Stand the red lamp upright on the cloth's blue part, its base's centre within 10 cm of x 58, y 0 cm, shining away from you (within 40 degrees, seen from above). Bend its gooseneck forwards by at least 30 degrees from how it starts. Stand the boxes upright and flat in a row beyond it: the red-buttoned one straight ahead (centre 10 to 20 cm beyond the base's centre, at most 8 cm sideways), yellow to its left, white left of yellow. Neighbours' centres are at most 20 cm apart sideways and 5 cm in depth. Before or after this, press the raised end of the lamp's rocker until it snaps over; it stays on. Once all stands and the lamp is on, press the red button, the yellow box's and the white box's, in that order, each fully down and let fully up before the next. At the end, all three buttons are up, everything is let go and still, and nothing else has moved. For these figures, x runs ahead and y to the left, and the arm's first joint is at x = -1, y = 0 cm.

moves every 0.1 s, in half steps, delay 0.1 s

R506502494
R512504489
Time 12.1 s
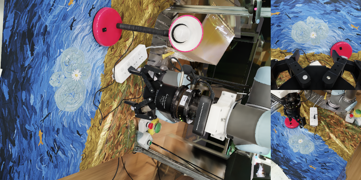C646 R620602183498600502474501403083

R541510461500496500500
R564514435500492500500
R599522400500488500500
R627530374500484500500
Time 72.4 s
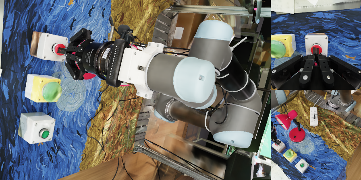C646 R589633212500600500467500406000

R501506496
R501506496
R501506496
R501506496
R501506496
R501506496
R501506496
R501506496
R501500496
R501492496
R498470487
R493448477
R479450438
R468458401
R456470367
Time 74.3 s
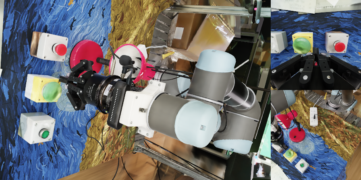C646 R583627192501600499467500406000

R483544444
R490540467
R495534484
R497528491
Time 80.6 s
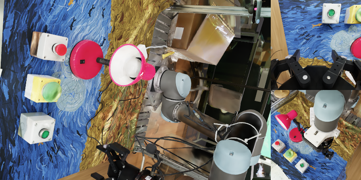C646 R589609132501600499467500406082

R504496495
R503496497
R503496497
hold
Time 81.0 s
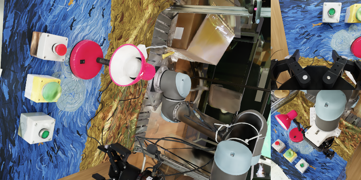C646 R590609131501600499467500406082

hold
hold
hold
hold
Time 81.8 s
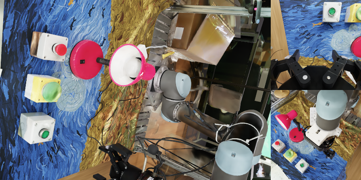C646 R590608131500600499467500406082

hold
hold
hold
hold
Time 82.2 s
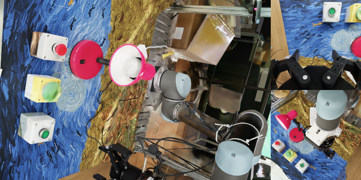C646 R590608131500600499467500406082

hold
hold
hold
hold
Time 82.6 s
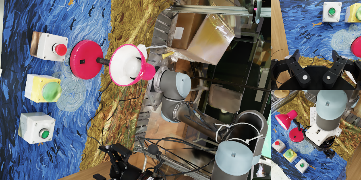C646 R590608131500600499467500406082

done
